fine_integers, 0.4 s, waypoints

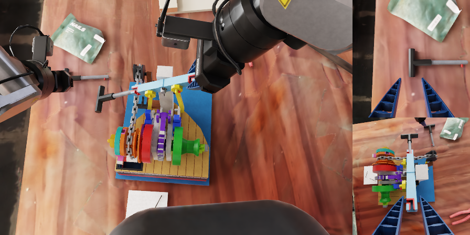R 408 -59 282, 8 41 -91, 99 -16 1, 29. L 547 298 51, 48 3 -87, 0 -100 -4, 38. Camera 134 -7 775, 37 -3 -93, -7 -100 0
40767,-5917,28201,-21553,-18387,-4834,2886,54716,29821,5076,-30081,183,-7760,3809

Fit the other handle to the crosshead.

40666,-6110,28073,-21568,-18381,-4810,3030,56594,29828,1568,-30097,181,-7767,3698
